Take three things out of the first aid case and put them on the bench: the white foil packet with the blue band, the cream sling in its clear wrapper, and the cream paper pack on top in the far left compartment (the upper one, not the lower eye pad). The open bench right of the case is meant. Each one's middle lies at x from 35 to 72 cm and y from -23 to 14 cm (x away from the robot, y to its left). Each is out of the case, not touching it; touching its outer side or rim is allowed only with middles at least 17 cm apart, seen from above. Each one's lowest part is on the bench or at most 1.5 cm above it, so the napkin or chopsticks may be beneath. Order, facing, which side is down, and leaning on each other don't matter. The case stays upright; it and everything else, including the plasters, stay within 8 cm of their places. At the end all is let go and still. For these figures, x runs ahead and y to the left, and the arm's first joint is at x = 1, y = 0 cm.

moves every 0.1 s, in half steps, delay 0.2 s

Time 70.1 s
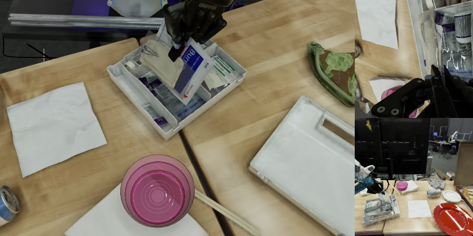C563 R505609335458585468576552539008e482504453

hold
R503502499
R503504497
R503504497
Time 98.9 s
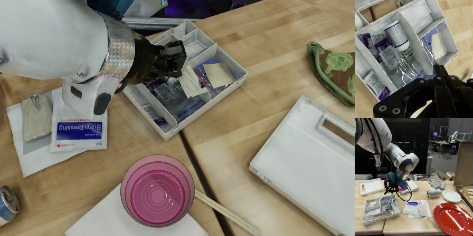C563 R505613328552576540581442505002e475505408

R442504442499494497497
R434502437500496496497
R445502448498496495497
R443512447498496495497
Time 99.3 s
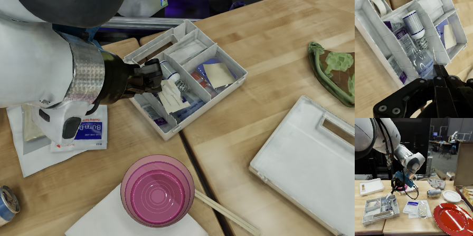C563 R497613322551576540582443505002e473507402

R440520444498496495497
R437524440500494496497
R437542438500494496497
R441558442500494496497
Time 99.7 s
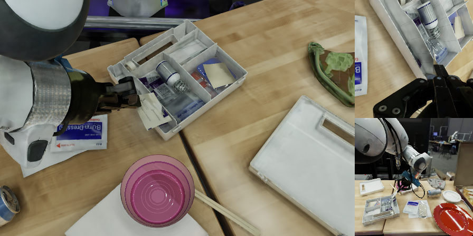C563 R487614314551576540582443505002e471512393

R457554454498496495497
R468554465498496493497
R475552469498496495497
R484542475496496494497
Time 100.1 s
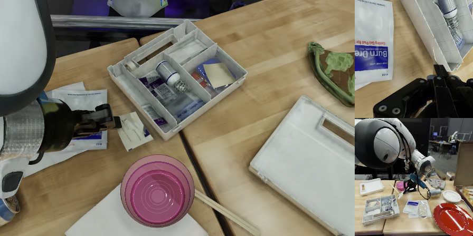C563 R480621307551576541582443504002e469517385

R488536481495496496497
R493524485495496496497
R497514486493498495497
R499508487492498497514
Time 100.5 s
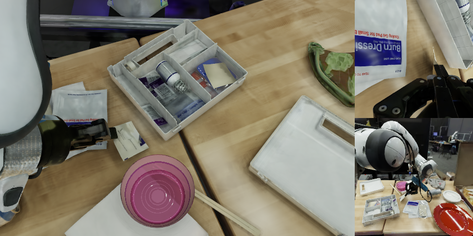C563 R477628305551575542581442504002e467521380

R500506487492498497513
R495514485492498497520
R487522483492498497510
R480526480492498497514
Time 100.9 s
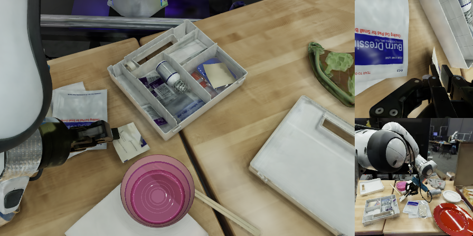C563 R477628305551575543581442504014e467522379

R472528477492498497507
R467510475492498497512
R462492475492498499505
R466458477483496506521
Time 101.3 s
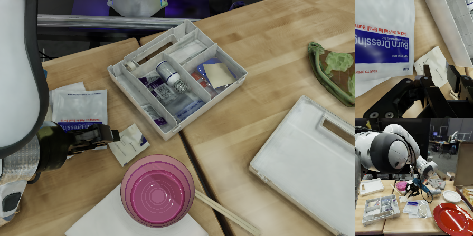C563 R475631304551575543581442504031e466523378

R473432481477492515516
R483408489470490523534
R490394492464490529529
R496390499462490533537
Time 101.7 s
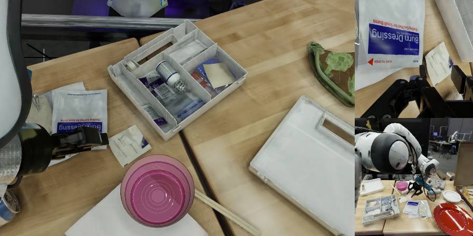C563 R470628301548578541583445507041e466523378

R500392506462492535528
R503428514472496524518
R505462517481498512509
R505494517488500504500
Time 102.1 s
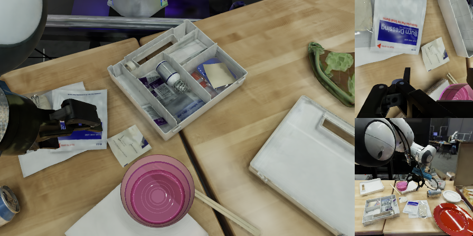C563 R467610298530591529591463521083e470514390

R501512509491500501500
R502516505493500502500
R501510503494500500500
R503502503
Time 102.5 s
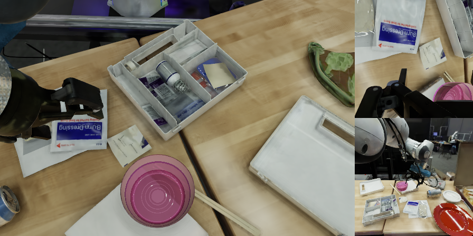C563 R467607299527593525592467523088e471510396

R505496504
R505492504
R504494501
hold
